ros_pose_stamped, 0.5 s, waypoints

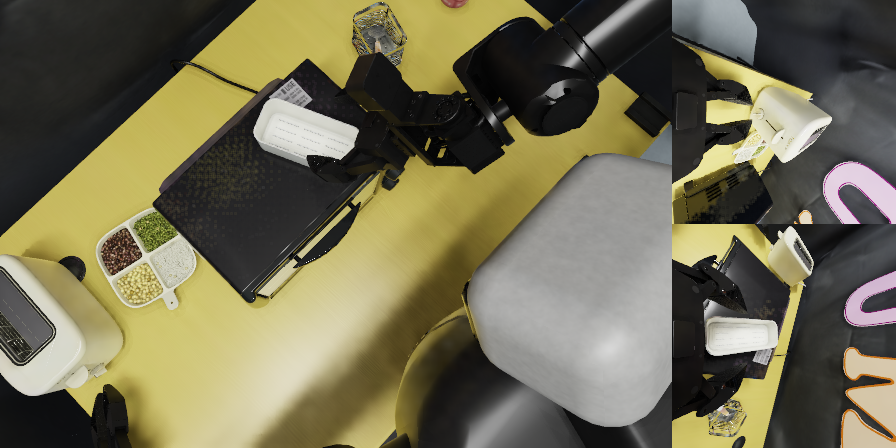R 410 40 279, 57 45 -69, 61 -79 -1, 92. L 235 569 61, 91 -5 -40, 21 -79 58, 27. Camera 167 145 1001, 15 -8 -99, -48 -88 0
right_pose: {position: {x: 0.4096, y: 0.0400, z: 0.2787}, orientation: {x: -0.870, y: -0.293, z: -0.373, w: 0.133}}
right_gripper: {position: 0.0921}
left_pose: {position: {x: 0.2351, y: 0.5685, z: 0.0613}, orientation: {x: 0.797, y: 0.259, z: 0.509, w: 0.196}}
left_gripper: {position: 0.0267}

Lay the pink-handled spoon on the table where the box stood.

right_pose: {position: {x: 0.4406, y: -0.0211, z: 0.2973}, orientation: {x: -0.949, y: -0.081, z: -0.298, w: 0.068}}
right_gripper: {position: 0.0685}
left_pose: {position: {x: 0.2351, y: 0.5686, z: 0.0613}, orientation: {x: 0.797, y: 0.258, z: 0.509, w: 0.196}}
left_gripper: {position: 0.0264}
